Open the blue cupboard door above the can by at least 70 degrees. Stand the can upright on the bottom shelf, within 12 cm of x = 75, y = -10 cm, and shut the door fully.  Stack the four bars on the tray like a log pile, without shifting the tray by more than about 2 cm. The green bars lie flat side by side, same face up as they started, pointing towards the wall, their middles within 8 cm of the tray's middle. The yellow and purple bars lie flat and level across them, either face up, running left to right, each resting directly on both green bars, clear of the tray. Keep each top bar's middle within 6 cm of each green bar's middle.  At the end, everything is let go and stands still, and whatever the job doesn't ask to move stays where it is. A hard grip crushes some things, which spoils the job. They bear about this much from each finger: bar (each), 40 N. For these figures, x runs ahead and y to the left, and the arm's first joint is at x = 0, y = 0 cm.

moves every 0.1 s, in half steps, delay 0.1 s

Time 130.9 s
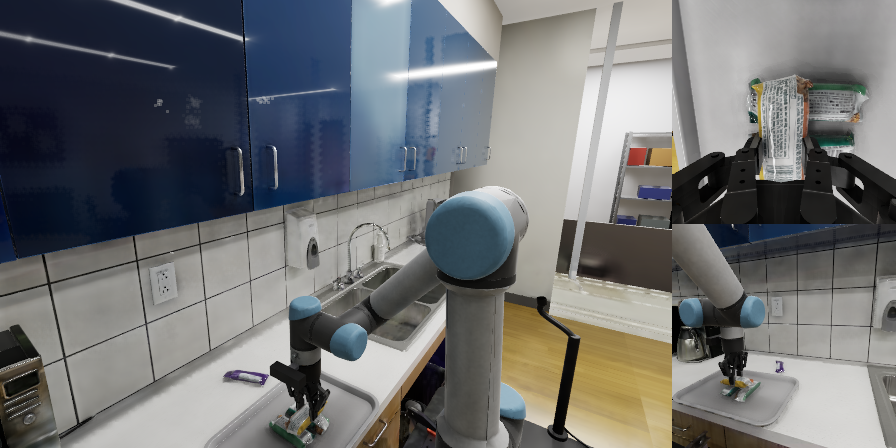C513 R481666433500600500418500557031

R502518501500500500521
R500514503500500500521
R499508502500500500521
R499504502500500500521
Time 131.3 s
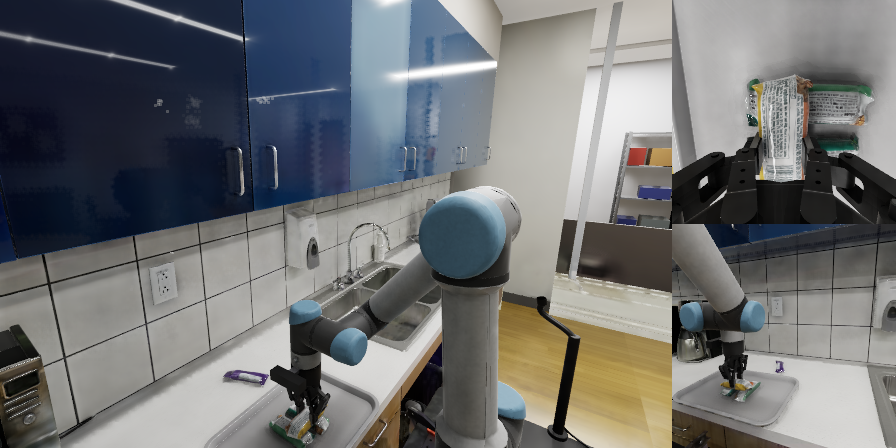C513 R481668433500600500418500557031

R500474503500500500521
R502444501500500500506
R500416503500500500533
R499394502500500500533
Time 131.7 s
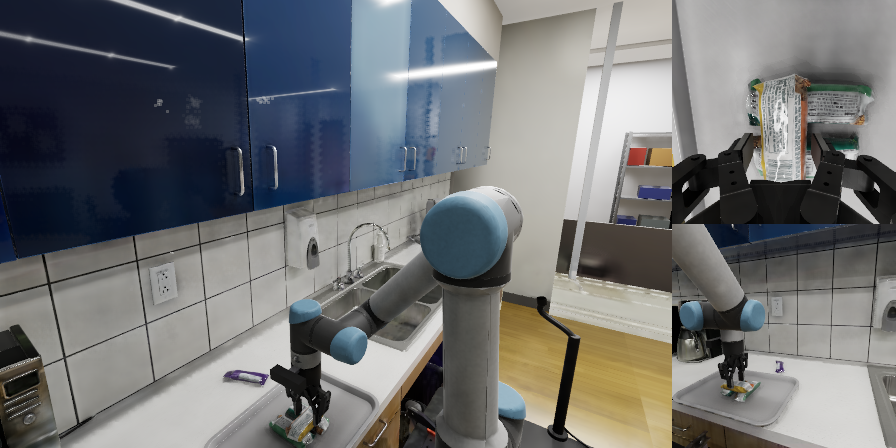C513 R481666433500600500418500557052

R498410503500500500533
R498434503500500500533
R498458503500500500523
R498476503502500501508
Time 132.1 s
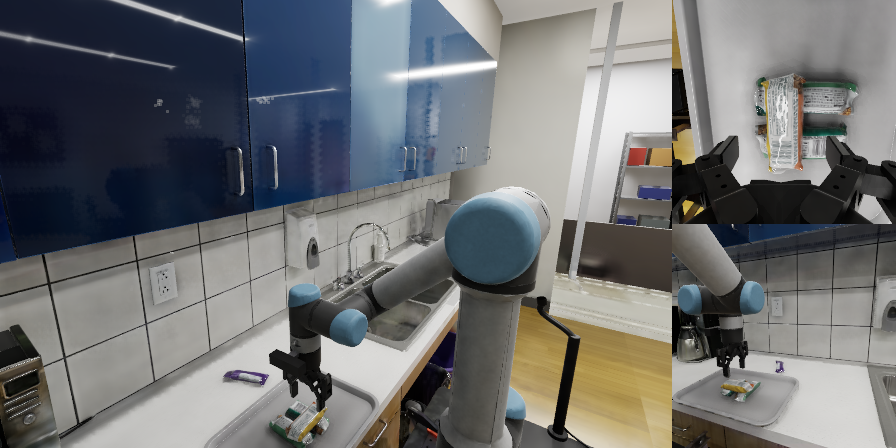C513 R481656433501600500418501557081

R498484503
R498488503
R498492503
R499494502
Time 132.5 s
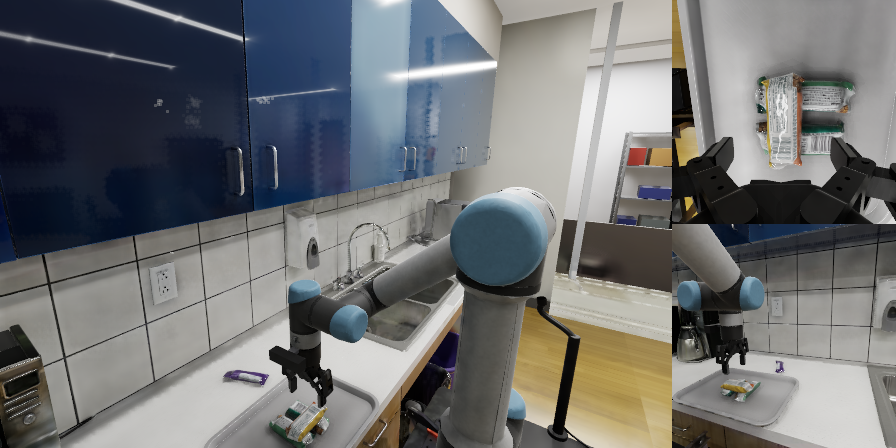C513 R481654433500600500418500557085

hold
hold
hold
hold
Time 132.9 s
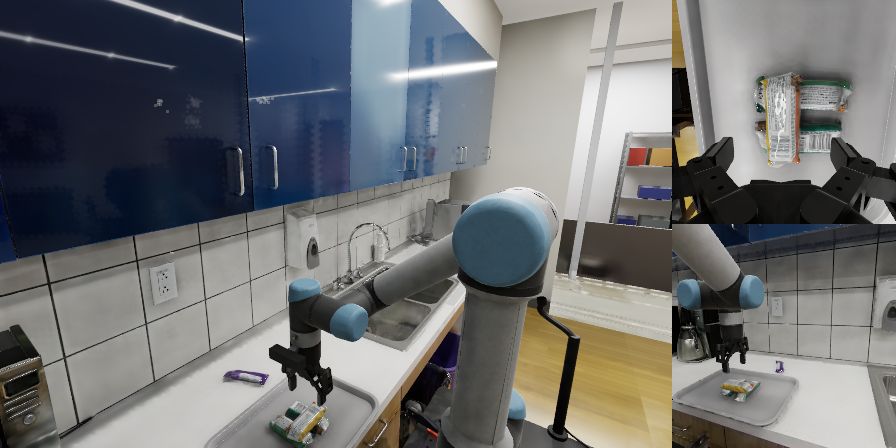C513 R481654433500600501418500557085

hold
R494502505498502499500
R479500519498510499500
R454496543498522499500
R425494569500538500500
R398494597500552500500
R374498621500566500500
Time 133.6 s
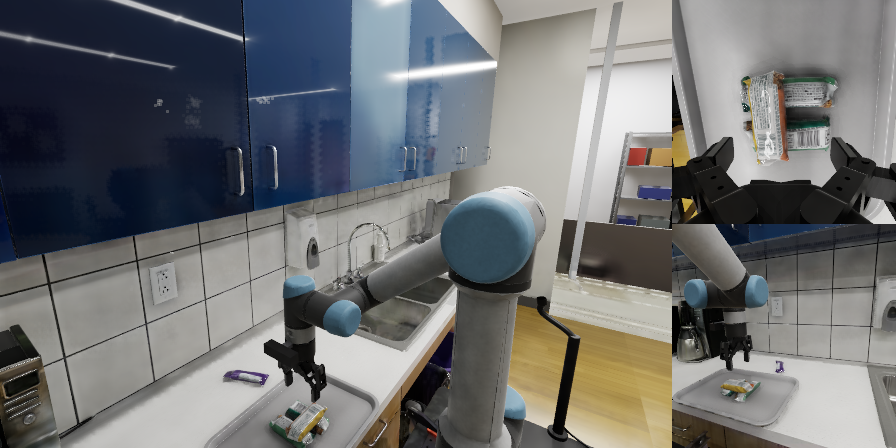C513 R476653438500600500423500563085

R356504642500576500500
R345516657498582499500
R342528665498586499500
R344540666498588499500
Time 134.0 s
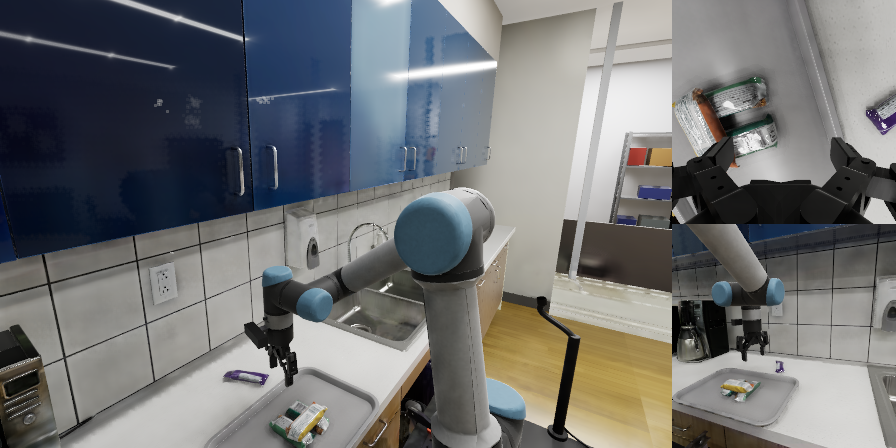C513 R460653453500600501445500583085

R353550660500586500500
R367556651500580500500
R385558632500570500500
R409554609498558499500
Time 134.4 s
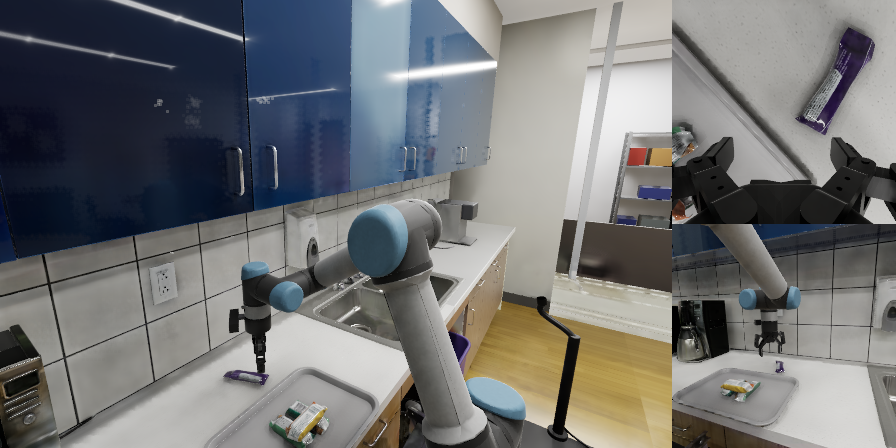C513 R442657473500600501477499597085

R434544581498544499500
R458532551498528499500
R476522530498518499500
R489514515500510500500
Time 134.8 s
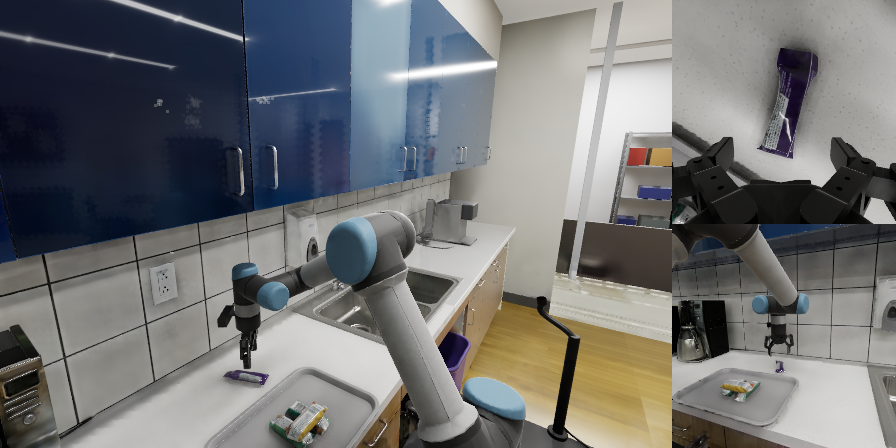C513 R432662484500600500497500600085

R495510506
R500508503
R500508503
R502506501
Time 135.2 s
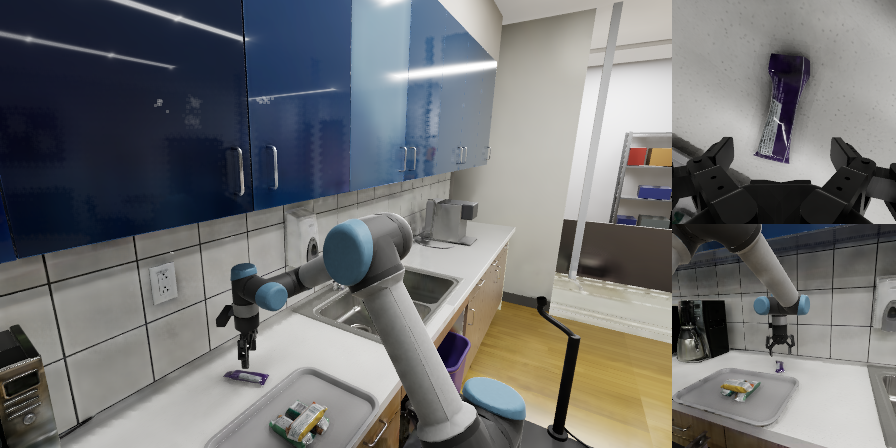C513 R431663485500600501500499600085

R502506501
hold
hold
hold
